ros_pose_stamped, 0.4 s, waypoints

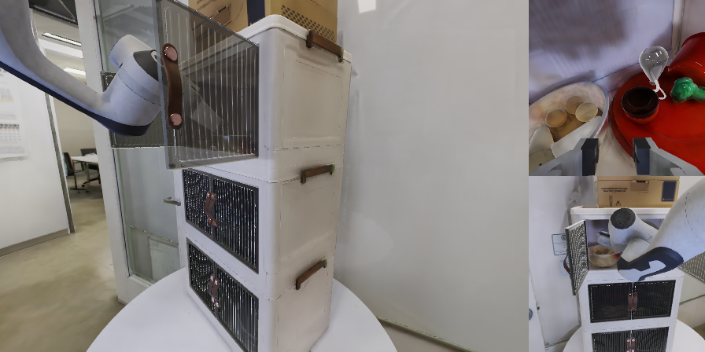R 612 49 643, 71 -42 -57, -64 -72 -26, 28. Camera 82 -322 629, 90 40 -20, 41 -91 1
pose: {position: {x: 0.6122, y: 0.0486, z: 0.6434}, orientation: {x: 0.804, y: -0.370, z: 0.462, w: 0.051}}
gripper: {position: 0.0282}

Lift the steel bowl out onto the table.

pose: {position: {x: 0.6184, y: 0.0500, z: 0.6429}, orientation: {x: 0.804, y: -0.376, z: 0.459, w: 0.044}}
gripper: {position: 0.0304}
